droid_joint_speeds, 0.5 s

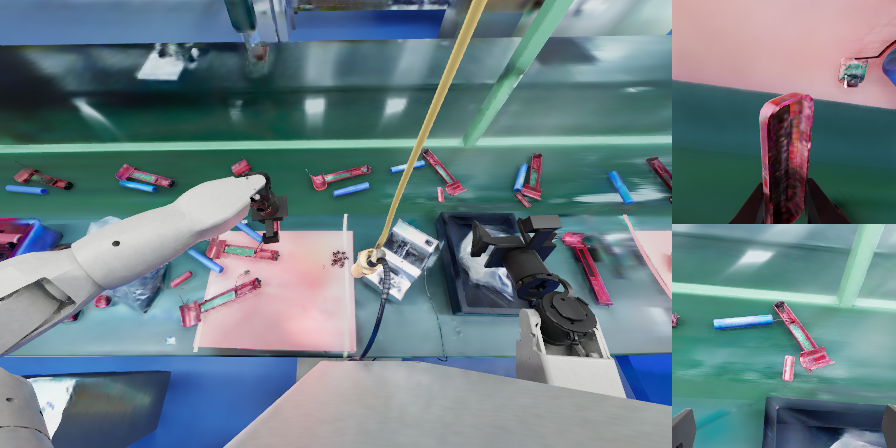R joints 35 -8 -11 145 -6 -37 3, 399 -292 292, 95 -4 -30, 0 -99 11, 89. L joints 45 57 -71 -103 -49 -31 67, 529 259 84, 17 3 -99, -15 99 0, 18. Torso joints -227. Base. Head 0 62. Camera 160 59 748, 46 1 -89, 1 -100 0

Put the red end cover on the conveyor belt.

[0.00, 0.00, 0.00, 0.00, 0.00, 0.00, 0.00, 0.01, 0.18, -0.42, 0.12, 0.68, 0.20, 0.25, 0.21, 0.85, 0.000, 0.000, 0.000, 0.000, 0.00, 0.00]
